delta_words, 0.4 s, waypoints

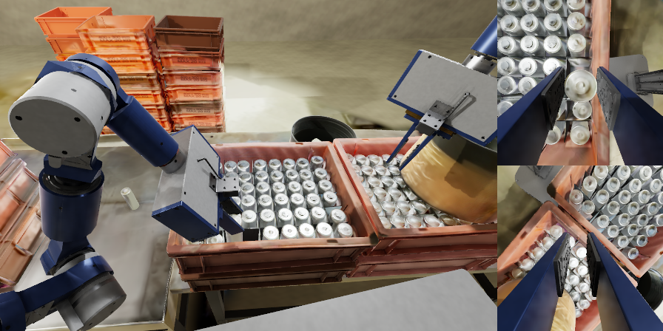R 286 310 323, -25 96 -11, -71 -11 70, 16. L -25 384 237, 44 90 4, 7 1 -100, 31. Base. Head -11 46. Camera 721, 0 71 70, 100 -1 0

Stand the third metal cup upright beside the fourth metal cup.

R tipaway 0 close 1 L left 5 up 85 away 5 tipnear 1 ccw 2 tipright 1 close 6 B500500500
